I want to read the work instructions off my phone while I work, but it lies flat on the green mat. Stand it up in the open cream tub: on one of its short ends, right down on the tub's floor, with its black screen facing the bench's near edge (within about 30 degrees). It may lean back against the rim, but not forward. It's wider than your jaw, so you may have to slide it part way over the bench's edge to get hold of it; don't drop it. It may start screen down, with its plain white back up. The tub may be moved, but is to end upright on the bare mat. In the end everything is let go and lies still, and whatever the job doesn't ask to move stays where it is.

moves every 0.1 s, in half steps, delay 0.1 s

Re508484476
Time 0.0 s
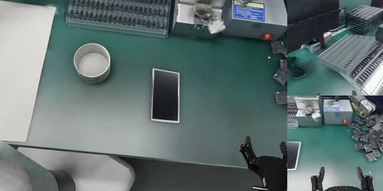C573 R581679275513557581599498485070e505665185 L435680394559558556569501427071e371672285

Re515466454
R498506496e518454443
R495508496e521450444
R495508496e518452452
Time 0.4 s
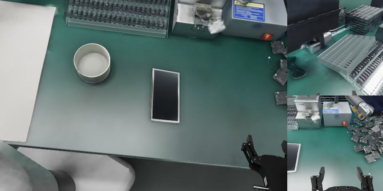C573 R581678276514555582599499484070e507660178 L435680394559558556569501427071e371672285

R495508496
R499506498
hold
hold
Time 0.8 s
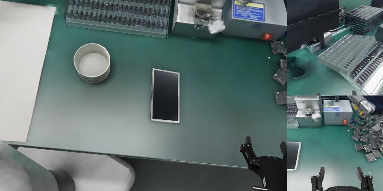C573 R581679275513557581599498485070e509656174 L435680394559558556569501427071e371672285

hold
R482504523494500501474
R463506546486500503474
R451502561483498502482
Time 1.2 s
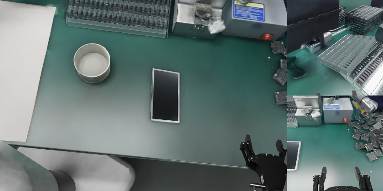C573 R579680278513560579599499484055e510655174 L435680394559558556569501427071e371672285

R453502562485498501500
R455508561485498501500
R454510560485498501500
R454510560487498500500
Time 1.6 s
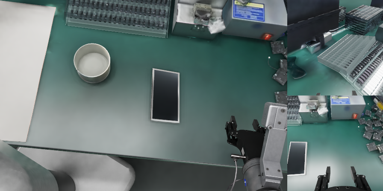C573 R570682289512569571599499484044e517656179 L435680394559558556569501427071e371672285

R454512560488498502500
R454516560486498503500
R457516560485498501500
R459518560487498500500
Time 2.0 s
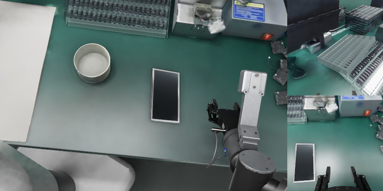C573 R560686300510577563599500484044e524658189 L435680394559558556569501427071e371672285

R461524551485498501500
R464532548480498501500e590440548
R467534549479498499500e575454567
R472528550481500498500
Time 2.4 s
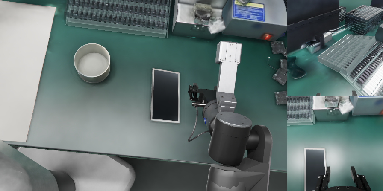C573 R551692311507584554599501485044e539650197 L435680394559558556569501427071e371672285

R468528552484500499500
R465530554483498502500
R463532551483498502500e523486589
R468532550482500500500
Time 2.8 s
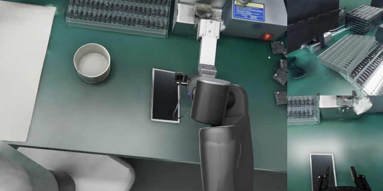C573 R544699321506590543599501485044e546648214 L435680394559558556569501427071e371672285

R468536548480500501500
R468534543481498503500e503488584
R482524532488500502500
R490518525489502501500
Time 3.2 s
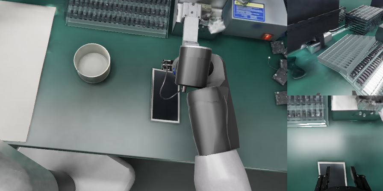C573 R537706329504595531599500485044e547647230 L435680394559558556569501427071e371672285

R489522517488500502500
R487522514489500501500e506476542
R494518510491500500500e508474534
R497514508491500500500
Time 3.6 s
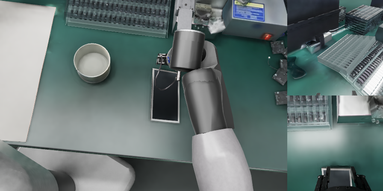C573 R534710333503597524599500485044e547644239 L435680394559558556569501427071e371672285

R497510508494500501500
R498510505494500501500
R496510502e511470521
R496510502494502501500e514464522
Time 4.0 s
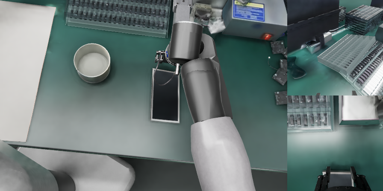C573 R533713335502598520599501485044e547642243 L435680394559558556569501427071e371672285

R505508502495500498500
R505506506
R500504500e505484511
R501504497e506482508
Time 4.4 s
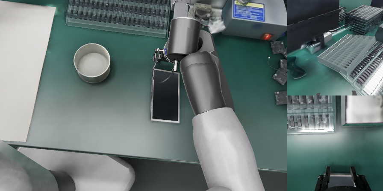C573 R532714336502598518599501485044e548638246 L435680394559558556569501427071e371672285

R507500496
R503500496
R503502496
hold
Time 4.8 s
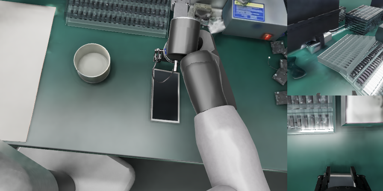C573 R533714336502598518599500485044e549636247 L435680394559558556569501427071e371672285

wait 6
R500504500
R498508501
R501510502e504480512
R499512503e506474515
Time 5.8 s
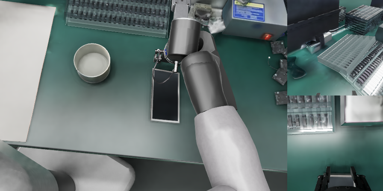C573 R532715335502598518599501485044e549636247 L435680394559558556569501427071e371672285

R505508502
R505508502
R500508500
R500508500e504482512
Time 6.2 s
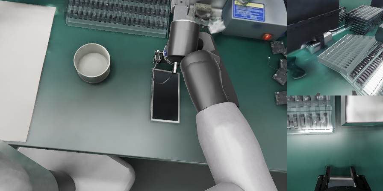C573 R533717336502598518599501485044e550633248 L435680394559558556569501427071e371672285

R498508501e505476513
R504504500
R504504503
R500508500
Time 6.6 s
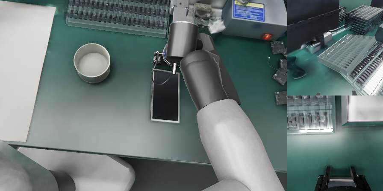C573 R533718336502598518599501485044e550630250 L435680394559558556569501427071e371672285

R500508500e499488512
R497510499e500484513
R500500500
R500500500
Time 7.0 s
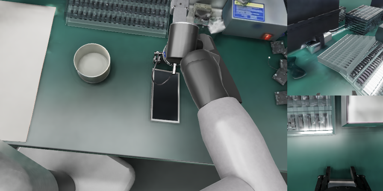C573 R533719336502598519599501485044e551629251 L435680394559558556569501427071e371672285

hold
hold
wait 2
R496504484
R495506469
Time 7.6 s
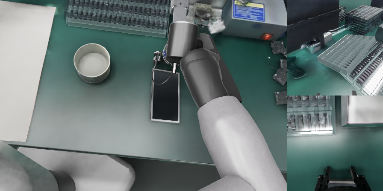C573 R533719336502598518599501485044e551628250 L435680394559558556569501427071e371672285

R491506462498496501500
R491504460497494499500
R489506456497492499500
R491506455498490501500
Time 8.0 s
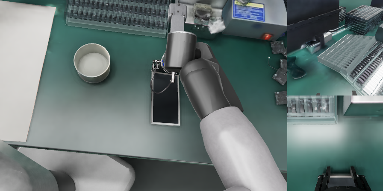C573 R531719330502598518599500487044e553627246 L435680394559558556569501427071e371672285

R491506455498490501500e516482474
R492506454497490499500e514480475
R494504454497488499500
R494506454498490501500
